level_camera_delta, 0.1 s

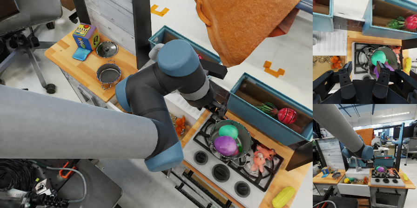R 161 608 294, 42 91 3, 74 -33 -58, 56. Camera 772, 0 89 46, 100 0 0

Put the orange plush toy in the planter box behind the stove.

R456589535494492503499
